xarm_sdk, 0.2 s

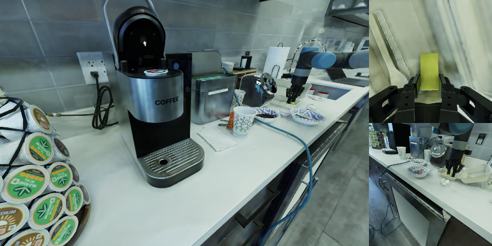R 713 -451 32, 0 0 -100, -22 -98 0, 30. Camera 364 613 353, 72 -50 -48, -57 -82 0
arm.set_servo_cartesian([713.3, -450.9, 32.1, 179.9, 0.0, -12.5])
arm.set_gripper_position(298)

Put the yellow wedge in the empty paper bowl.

arm.set_servo_cartesian([714.3, -448.9, 35.9, 179.9, 0.0, -12.4])
arm.set_gripper_position(0)
